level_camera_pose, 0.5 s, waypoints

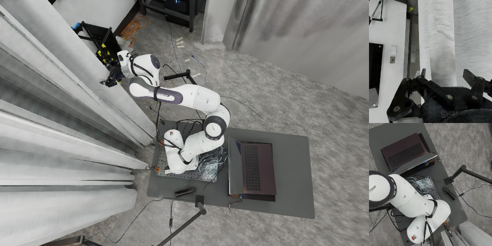R -447 873 552, -91 42 5, -5 0 -100, 88. Camera 2228, 0 95 31, 100 0 0
R388718388409542505495500400088

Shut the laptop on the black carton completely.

R405709381413549507492500400088
